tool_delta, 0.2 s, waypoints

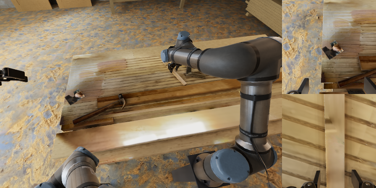R 265 786 767, -1 100 0, 88 0 47, 53. L -470 368 309, -8 87 49, 99 -1 16, 88. Camera 803, -1 83 56, 100 1 0

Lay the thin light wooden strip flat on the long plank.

R499499505500499499460
